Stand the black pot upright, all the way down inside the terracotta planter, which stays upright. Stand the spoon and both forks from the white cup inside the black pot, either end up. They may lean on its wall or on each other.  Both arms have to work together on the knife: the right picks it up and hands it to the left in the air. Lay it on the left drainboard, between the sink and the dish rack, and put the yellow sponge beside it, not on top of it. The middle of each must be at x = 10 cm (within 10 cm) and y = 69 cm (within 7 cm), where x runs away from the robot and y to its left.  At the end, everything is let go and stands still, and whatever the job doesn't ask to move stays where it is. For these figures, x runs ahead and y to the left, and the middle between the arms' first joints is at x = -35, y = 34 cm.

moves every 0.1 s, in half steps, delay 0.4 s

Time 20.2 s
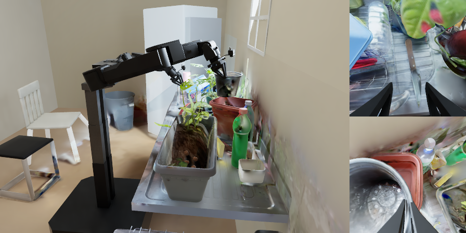C520 R564571575548586480449508414007e476534554 L513613721565575488482500402048e422565772

R500494498
R500494500
R500494500
R500494500
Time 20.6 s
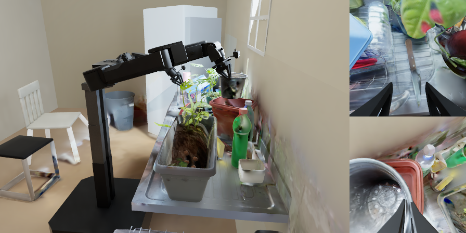C520 R568572572547586479447509416007e478536557 L513613721565575488482500402048e422565772

R500494500
R500494500
R500496500
hold
R500524500500504502494
R500552502498508504494
R501590508499510510494
R502616516499510514494
R503620512501514514494
R502612504501516512494
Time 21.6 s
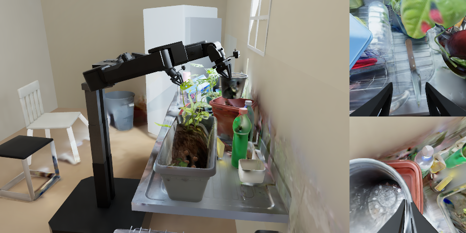C520 R568573572547585478445508417007e479537557 L513613721565575488482500402048e422565772

R500600502501520512494
R498596504501520514494
R501584506501522514494
R498580500500524516494
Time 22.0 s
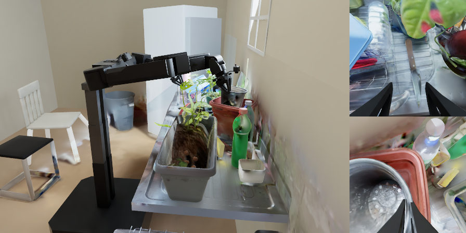C520 R569593574539588473438503421007e483546562 L513613721565575488482500402048e422565772

R499564494499520512494
R499550492499516506494
R499538488500510502494
R497534490
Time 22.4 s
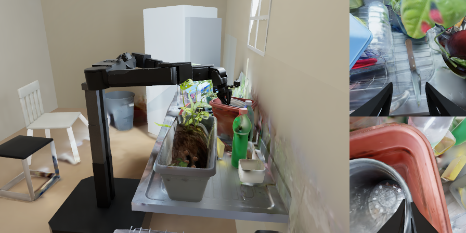C520 R569609575528591469429497430007e488556571 L513613721565575488482500402048e422565772

R496526498
R496516502506502503494
R498508500
R498506498
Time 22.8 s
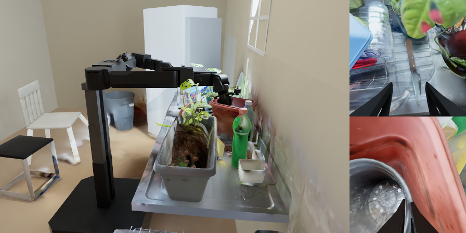C520 R569618575522591465424493435007e489562580 L513613721565575488482500402048e422565772

R498506504
R498506504
R498506504
R498506504
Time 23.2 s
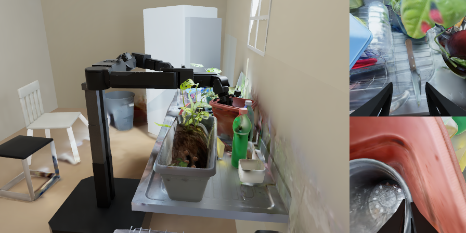C520 R569620574521591465424493436007e489563580 L513613721565575488482500402048e422565772

R498504502
hold
hold
hold
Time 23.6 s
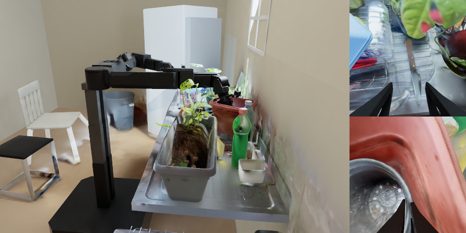C520 R569620574521592466423493436007e489563580 L513613721565575488482500402048e422565772

R500500500500500500514
R500500500500500500512
R500500500500500500511
hold
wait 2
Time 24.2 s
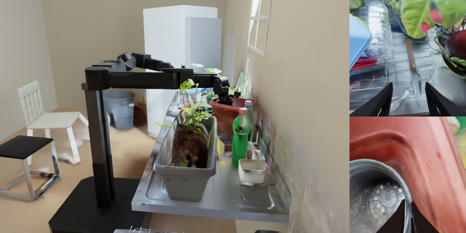C520 R569620574521592466423494436012e489563580 L513613721565575488482499402048e422565772

R496472502
R492444505
R494410505493490491500
R499380494486486481500
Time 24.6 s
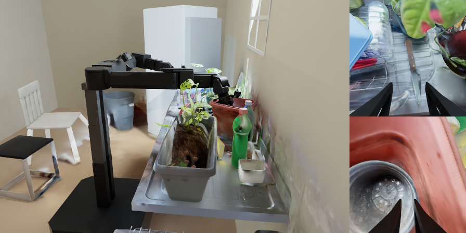C520 R569620574521592466423494436018e489563580 L513613721565575488482499402048e422565772

R497400494481472472500
R494428505476460464500
R485456528480452466500
R483462530476454462500
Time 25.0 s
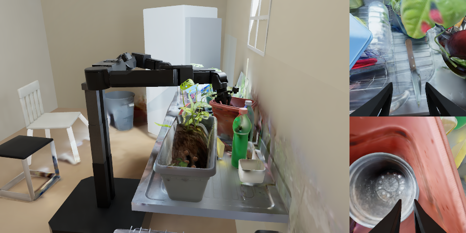C520 R566612577522592468424495435018e488559576 L513613721565575488482499402048e422565772

R479476532478460460515
R477484531478464458515
R476490525482470460509
R478490520484476463500
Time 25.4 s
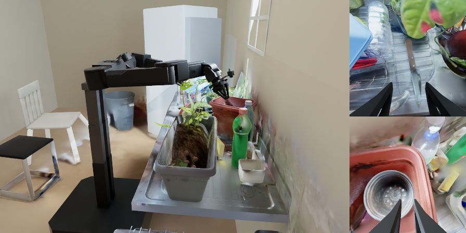C520 R567596576552576461440500420018e484554558 L513613721565575488482499402048e422565772

R480492518487482469500
R483492514489486473500e492552477
R481492512487488467500e492560479
R475502511486490465500
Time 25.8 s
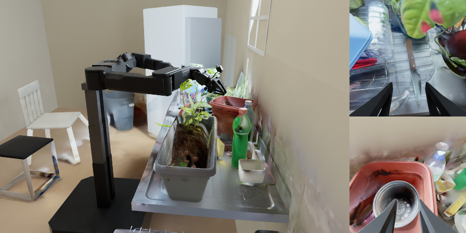C520 R565592581580549465459502409032e482563547 L513613721565575488482499402048e422565772

R456504521484498465500
R442500526484508465500
R444502538486514477500
R444540538496522496500e504614554
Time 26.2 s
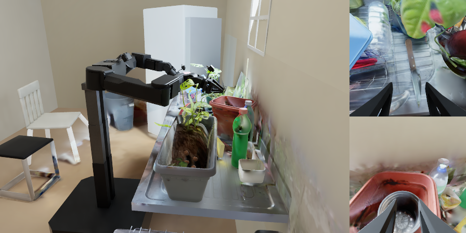C520 R562589584592525469467502406032e481574543 L513613721565575488482499402048e422565772

R444552522500540502500e470698580
R443550510505550508500e436748619
R447618495527558523500e416744656
R455650489533554527500
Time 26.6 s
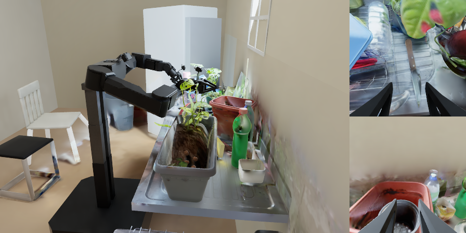C520 R552586587593502462462501407032e479591547 L513613721565575488482499402048e422565772

R485638475532540521500
R502604462527530509500e463546566
R513574452524522501500e478524537
R509574467530514501500
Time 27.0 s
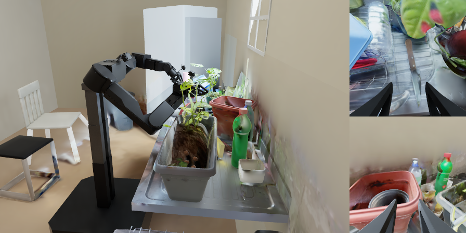C520 R540598591577508437436503423032e471626567 L513613721565575488482499402048e422565772

R514560458520514496500
R520552440517520490500
R521536431502520496500e512486483
R518518440496518500500
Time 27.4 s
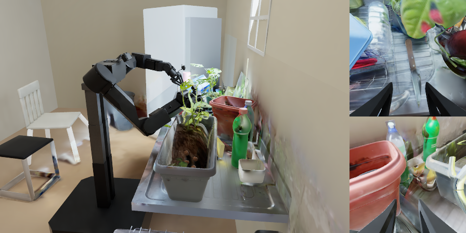C520 R540618584563527428423515438032e463638580 L513613721565575488482499402048e422565772

R515530436500518502500
R517528432494518501500
R518524426486516499500e495506515
R520522421482516500500e490510523
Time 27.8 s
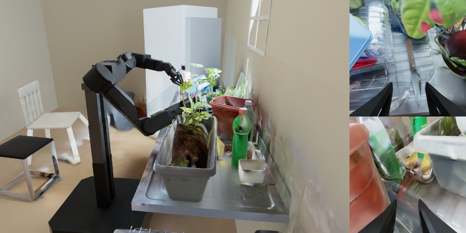C520 R542630574555533424417524450032e463637578 L513613721565575488482499402048e422565772

R505546435481524512500
R499550448468526521500
R508544463474526525500
R517528470482524524500
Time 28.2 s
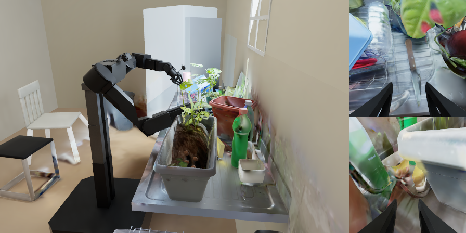C520 R546635559547526416412521457032e463637579 L513613721565575488482499402048e422565772

R522514482492518519500
R517512486495514515500
R505512493499508508500
R504510504505500506500
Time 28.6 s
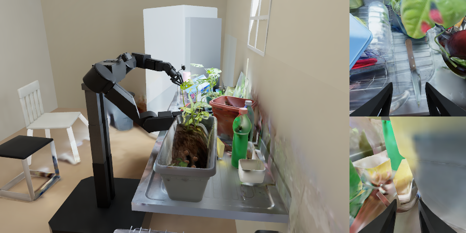C520 R545644549528513405404504472032e465635585 L513613721565575488482499402048e422565772

R507496507
R509482505494498499500
R506486503
R506492503
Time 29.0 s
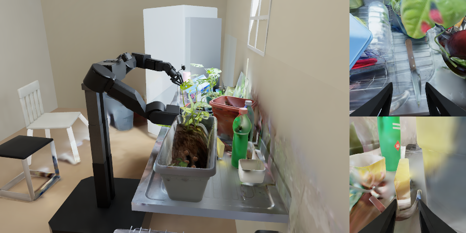C520 R547647546519513403402496481032e473626587 L513613721565575488482499402048e422565772

R504494504
R504492502
R504492502
R502494500
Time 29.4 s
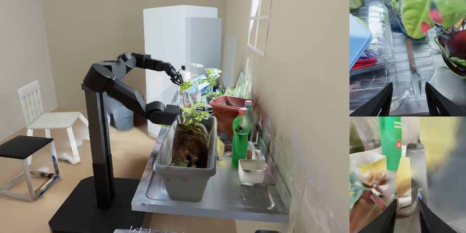C520 R547647546519512403402495480032e473626587 L513613721565575488482499402048e422565772

R502496498
hold
hold
hold
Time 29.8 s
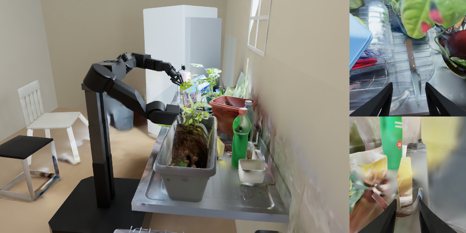C520 R548647547520512403402495480032e473625588 L513613721565575488482499402048e422565772

hold
hold
R505502485
R509502475
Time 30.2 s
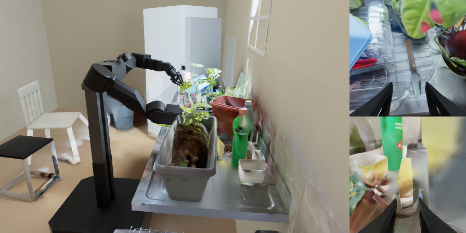C520 R548646547520512403402496480032e473625588 L513613721565575488482499402048e422565772

R509502467
R506500457
R506504457
R506504463
R504504477500502502495
R498504484500502502495
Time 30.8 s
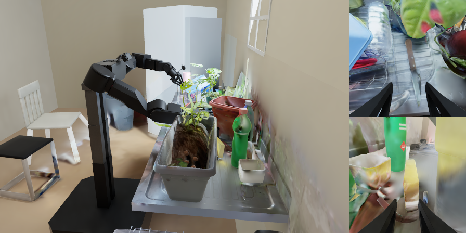C520 R550646545521512403402496478032e475623586 L513613721565575488482499402048e422565772

R495510490502502502493
R495502490500502500493
R495504490500502502493
R495502490498500500493
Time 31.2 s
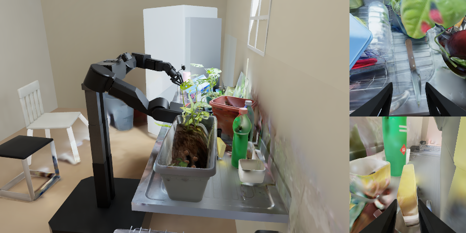C520 R552645540521511403402496479029e477620583 L513613721565575488482499402048e422565772

R497502490498500500493
R499494492496500498493
R498502496500502500495
R498502500500500500495
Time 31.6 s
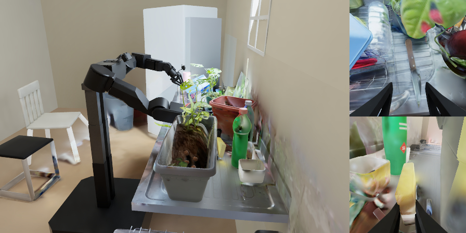C520 R552646540521512403402496479018e477619583 L513613721565575488482499402048e422565772

R498508500504500502495
R500496500498500500495
R500498500498500500506
hold
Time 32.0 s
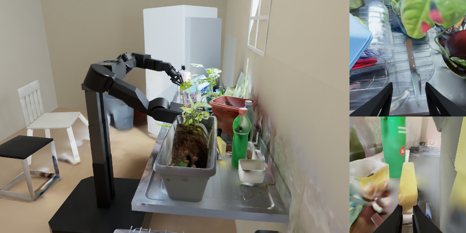C520 R552646539520511403402496479012e477619582 L513613721565575488482499402048e422565772

hold
hold
R499486508498500498500
R499470514496498496500
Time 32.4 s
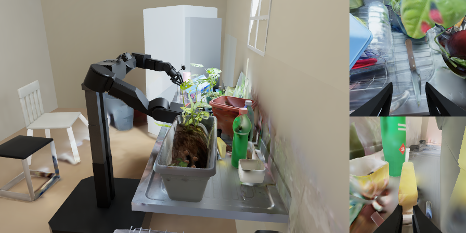C520 R552646539520511403402496479012e477620582 L513613721565575488482499402048e422565772

R496466535501488490500
R488474554512478483500
R484470558510476477500
R489466547509476475500
R492462535514482478500
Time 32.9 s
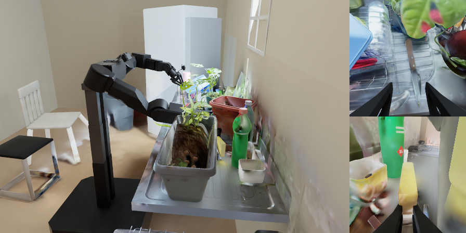C520 R551644539520513403402495479012e475622582 L513613721565575488482499402048e422565772

R492460541516484478500
R493462563519482486500e477522512
R488462574519482492500e482518516
R484454592515476494500
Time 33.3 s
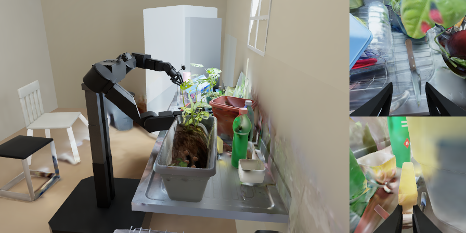C520 R548643549536522409407508465012e465635582 L513613721565575488482499402048e422565772

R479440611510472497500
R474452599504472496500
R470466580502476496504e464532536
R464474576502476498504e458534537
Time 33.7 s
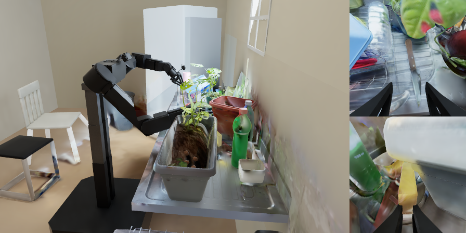C520 R546636559546531417411518457013e461639581 L513613721565575488482499402048e422565772

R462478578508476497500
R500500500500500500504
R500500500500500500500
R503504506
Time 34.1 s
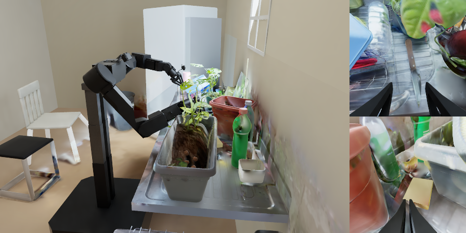C520 R541628575560531426420518443003e457643583 L513613721565575488482499402048e422565772

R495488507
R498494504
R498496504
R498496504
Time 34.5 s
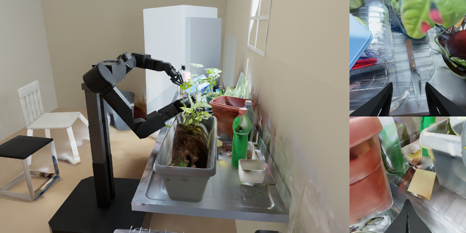C520 R539628579563533430423517439000e453646586 L513613721565575488482499402048e422565772

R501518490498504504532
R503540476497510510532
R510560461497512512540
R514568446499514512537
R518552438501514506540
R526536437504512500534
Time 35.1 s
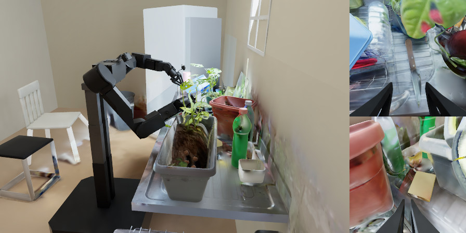C520 R538628579563532429422517439018e453646586 L513613721565575488482499402048e422565772

R530516439505510493519
R528512439507510489507
R520512446507510491500e500500504
R516512456506508495500e499500510
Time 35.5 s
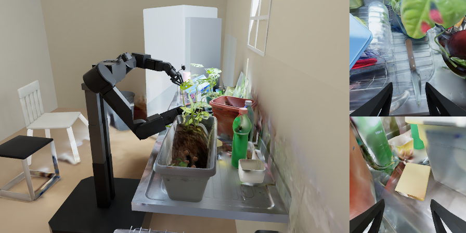C520 R540641570555537425417515446074e454645582 L513613721565575488482499402048e422565772

R508510477506506499500
R506506503
R507498507
R509496507
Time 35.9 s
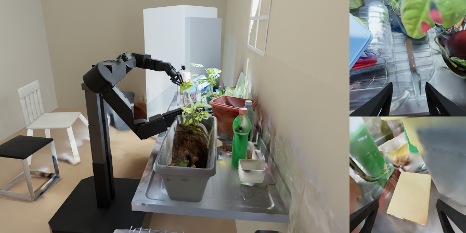C520 R544643559554535423416522451087e455644579 L513613721565575488482499402048e422565772

R507496505
R507496505
R504496504
hold
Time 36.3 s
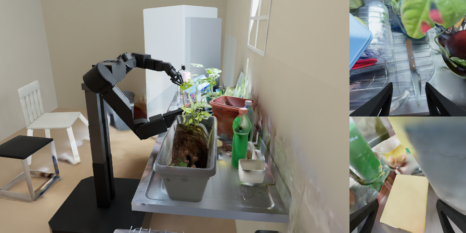C520 R545645557553536423415523453087e455644580 L513613721565575488482499402048e422565772

hold
hold
hold
hold
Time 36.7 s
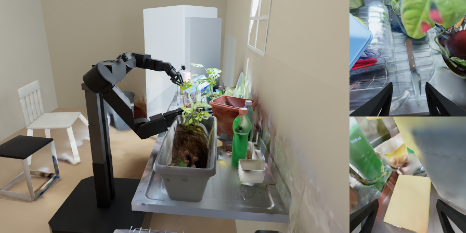C520 R545644558553537423415523453087e456644580 L513613721565575488482499402048e422565772

R506508497499496506500
R510516497499494514500
R509518493496494517500
R509516487491494513500
R505520485493496511500
R503524488495496511500
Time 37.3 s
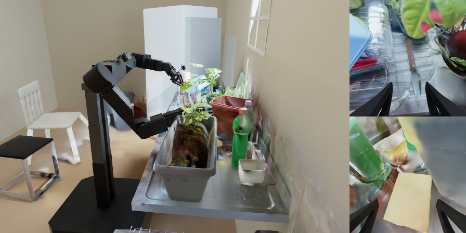C520 R546646559552540425415521452087e456643580 L513613721565575488482499402048e422565772

R503512492495496507500
R501502492
R501496492496500500494
R501496492496500500494
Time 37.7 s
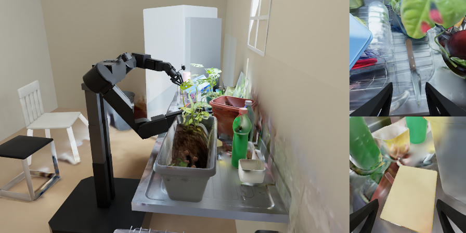C520 R547650558551544426415514449087e457642578 L513613721565575488482499402048e422565772

R501496494496500500487
R499498494496500500487
R499498494496500500487
R499500494498500500487
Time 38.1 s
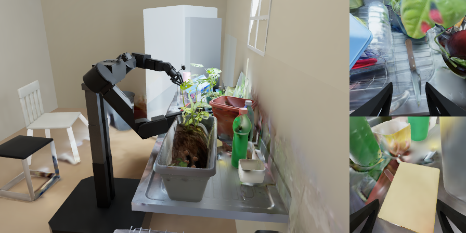C520 R548651558551545427415512448083e458642577 L513613721565575488482499402048e422565772

R500500496500500500487
R500502500500500500494
R500500500500500500494
R500502502500500500494
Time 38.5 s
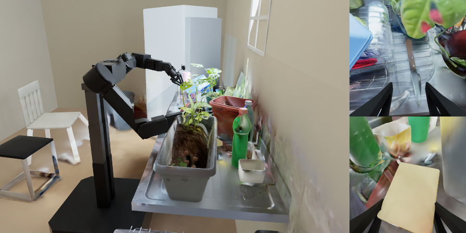C520 R548651558551544426415511448068e458642577 L513613721565575488482499402048e422565772

R500500502500500500504
hold
hold
hold
